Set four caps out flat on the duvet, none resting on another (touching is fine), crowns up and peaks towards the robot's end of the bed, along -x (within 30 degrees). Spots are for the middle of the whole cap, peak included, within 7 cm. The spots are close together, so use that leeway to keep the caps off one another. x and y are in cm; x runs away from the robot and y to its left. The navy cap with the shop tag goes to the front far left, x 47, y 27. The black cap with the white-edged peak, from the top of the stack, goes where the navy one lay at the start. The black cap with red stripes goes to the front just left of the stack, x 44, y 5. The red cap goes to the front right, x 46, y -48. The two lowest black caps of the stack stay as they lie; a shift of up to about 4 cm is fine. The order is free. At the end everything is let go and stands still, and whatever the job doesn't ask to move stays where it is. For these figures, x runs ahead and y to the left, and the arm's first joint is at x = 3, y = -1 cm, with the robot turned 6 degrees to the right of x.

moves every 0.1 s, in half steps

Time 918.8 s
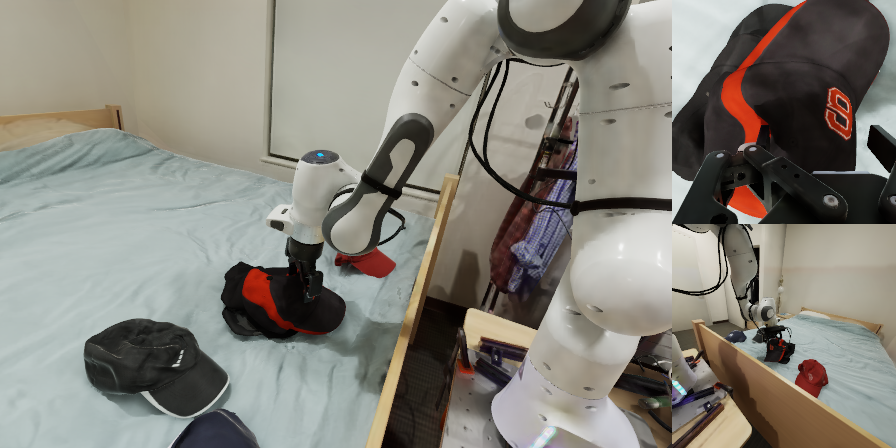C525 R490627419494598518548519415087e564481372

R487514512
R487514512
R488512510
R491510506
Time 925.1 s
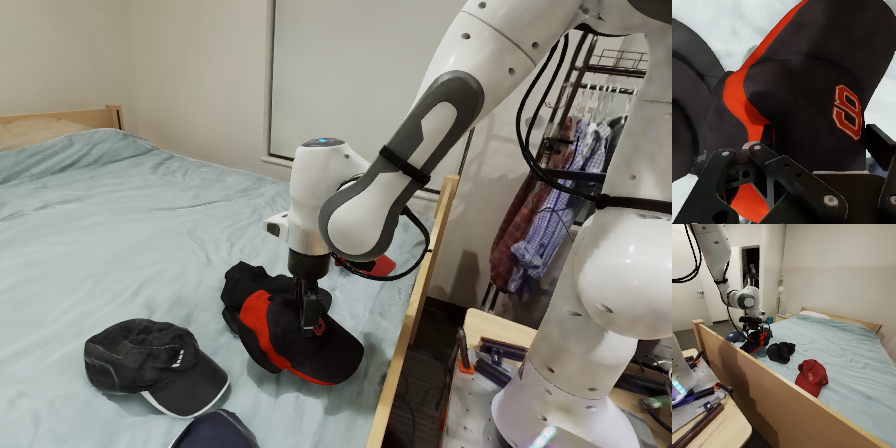C525 R495618378498600500521501402082e576472353

R519526424489524496490
R514528440493520496490
R507528453494516499490
R504526462494514499490
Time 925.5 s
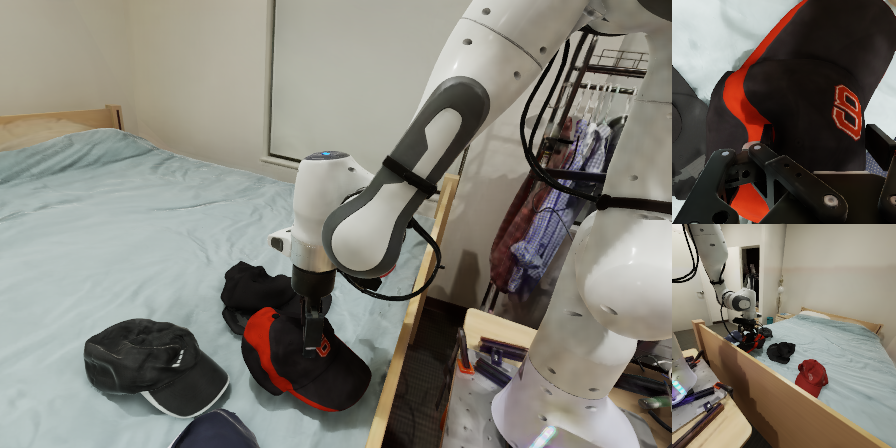C525 R498621371500600496514497401082e575472352

R497530473496510497490
R494530480498508498490
R493530486498506498490
R492530488
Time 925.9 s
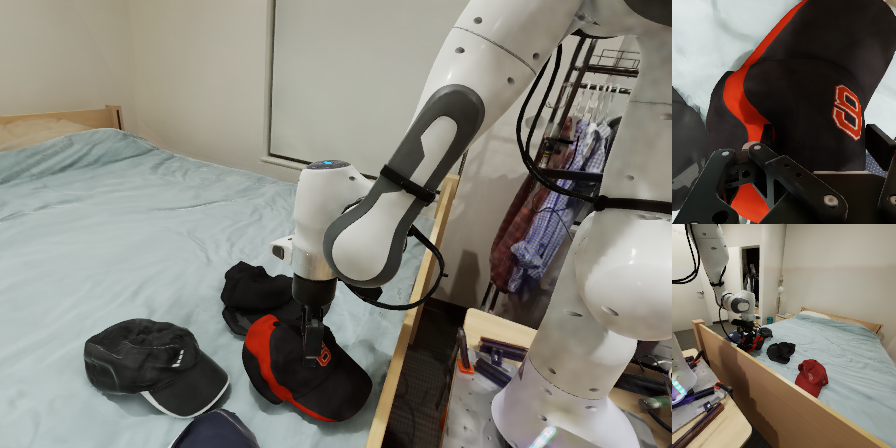C525 R498624368499600495511495401082e573473353

R492530490
R491530492
R491526494
R491520496
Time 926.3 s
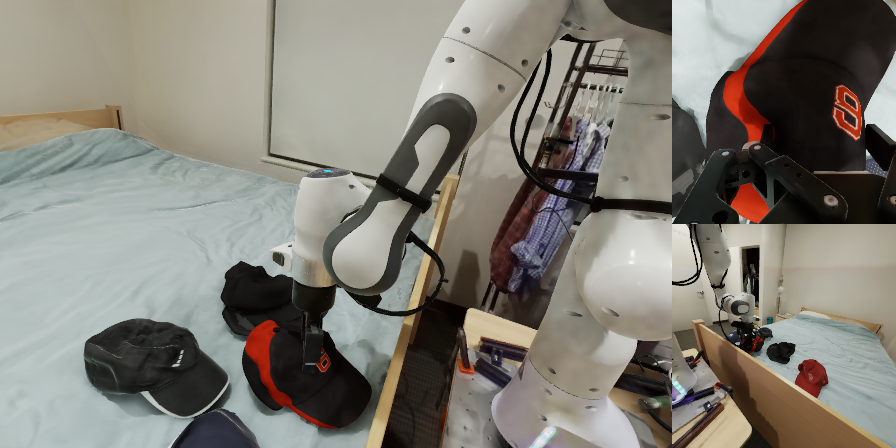C525 R499627368499600494511494401082e571474355

R491514496
R490510498
R490508498
R490506498
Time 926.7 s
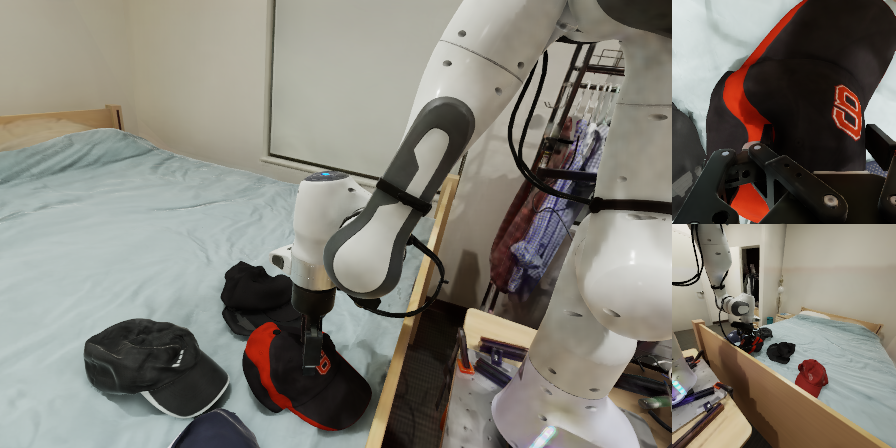C525 R499628367500600495510495401082e570474355

R490504498
R494504501
R496502501
hold
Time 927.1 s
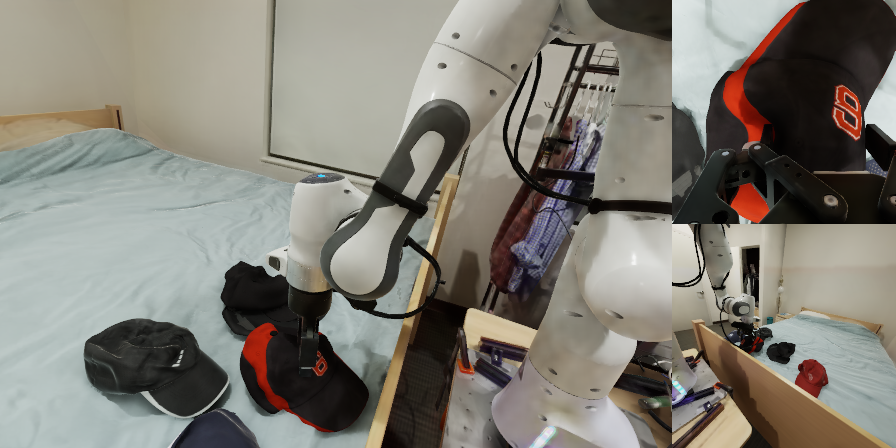C525 R497629367500600495509495401082e568475356

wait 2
R504498499
R504498499
R504498499
R504498499
R504498499
R504498499
R504498499500500500514
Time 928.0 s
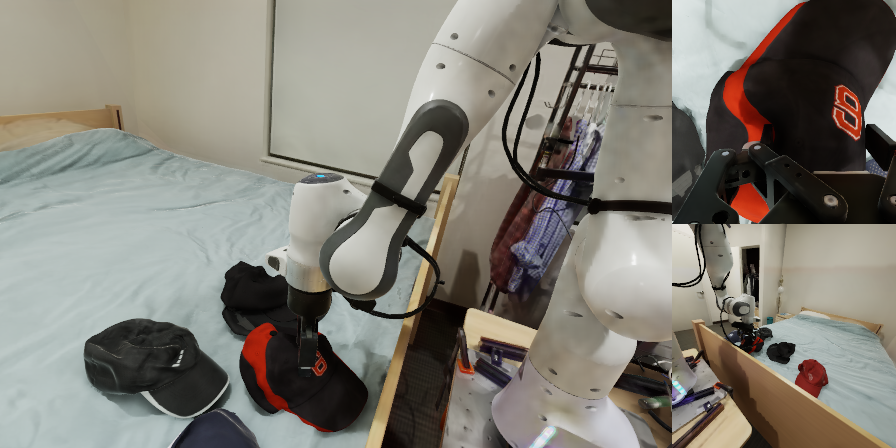C525 R497629367500600495509495401082e568475356

R504498499500500500505
R504498499500500500505
R504498499
R504498499
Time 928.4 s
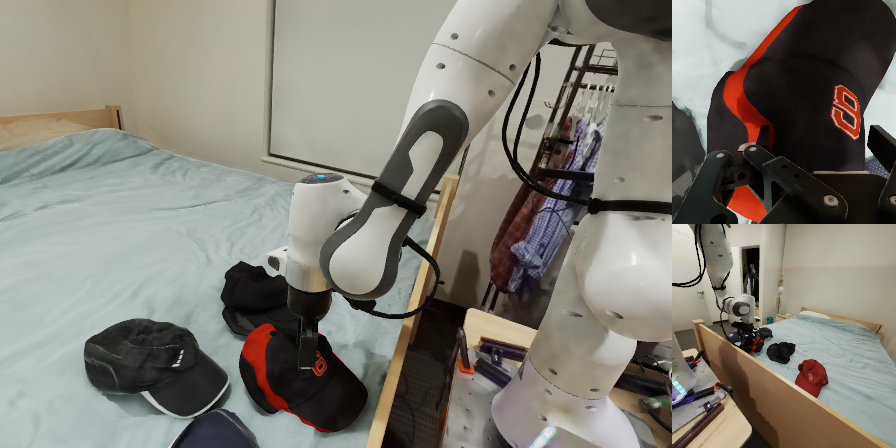C525 R497629367500600495509495401087e568475356

R504498499
R504498499
R502498498
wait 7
R500466502
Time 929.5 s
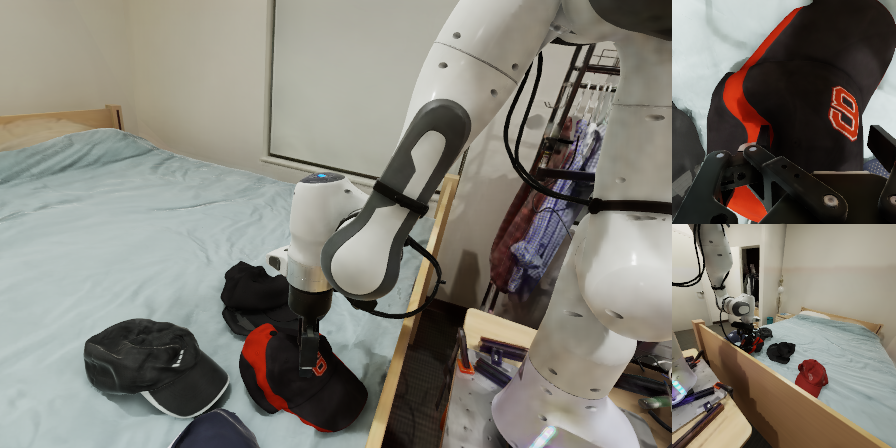C525 R498628367500600495509495401087e570474355

R501432504
R495396507
R489372512
R481360514
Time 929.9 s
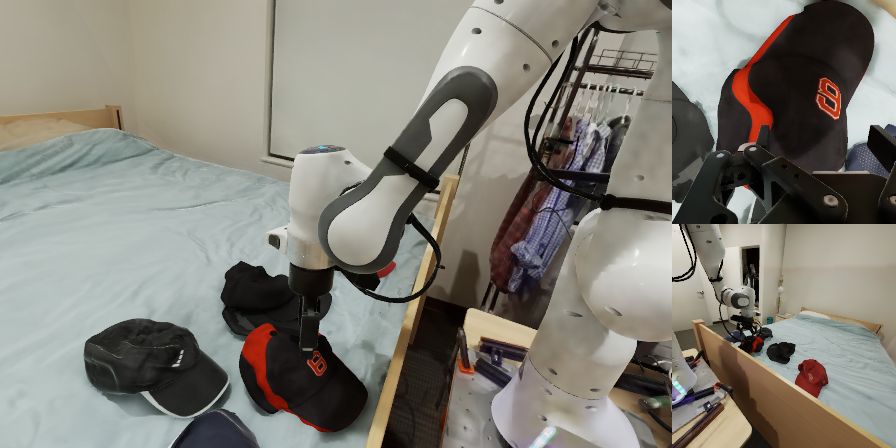C525 R497616367501600495508495400087e579471349

R476356516
R473358515
R471360514
R468362516
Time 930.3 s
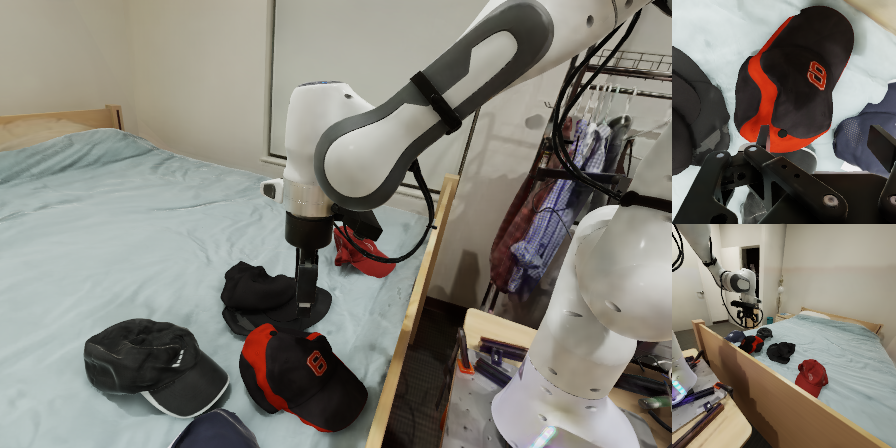C525 R495597368501600496508496400087e591468342

R468364518
R474406517
R481448514
R485482513
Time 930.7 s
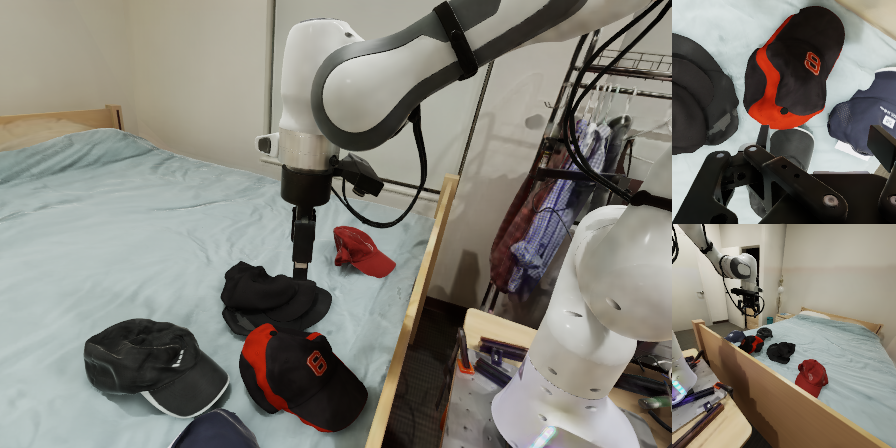C525 R492580369500600497508497400087e598468338

R487500512
R488504510
R488504508
R489504504
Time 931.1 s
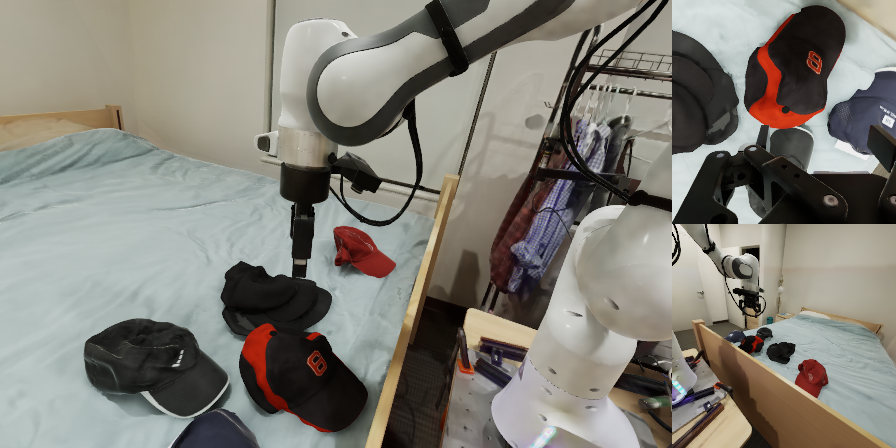C525 R491580371500600495509495401087e597468339

R492502500
R496500499
hold
R502496498
